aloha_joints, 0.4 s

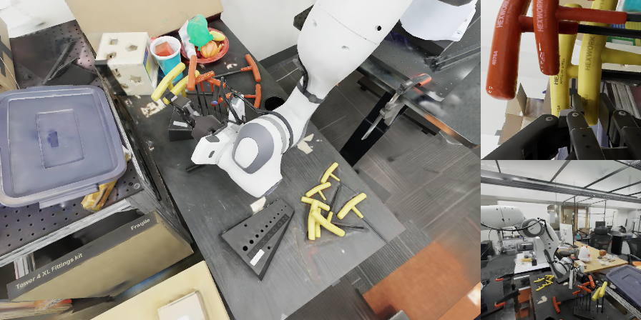R joints 2 83 -8 -68 -91 95 54, 640 -302 170, 7 -100 6, -11 -6 -99, 19. Camera 808 145 706, -30 -33 -89, -74 67 0
[0.033, 1.451, -0.139, -1.184, -1.580, 1.654, 0.938, 0.21]

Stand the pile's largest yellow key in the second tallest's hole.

[0.033, 1.445, -0.138, -1.192, -1.580, 1.658, 0.945, 0.43]
